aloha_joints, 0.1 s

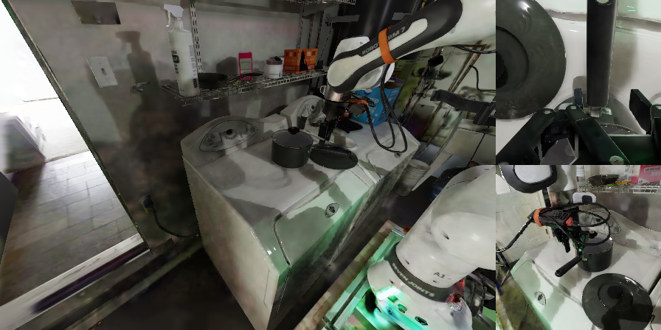R joints 1 -16 -22 -139 -9 125 -27, 420 -171 150, 1 -1 -100, -22 97 -1, 52. Camera 78 476 493, 65 -49 -58, -59 -81 1
[0.011, -0.283, -0.382, -2.430, -0.161, 2.184, -0.473, 0.59]

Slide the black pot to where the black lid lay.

[0.024, -0.209, -0.402, -2.431, -0.136, 2.248, -0.518, 0.60]
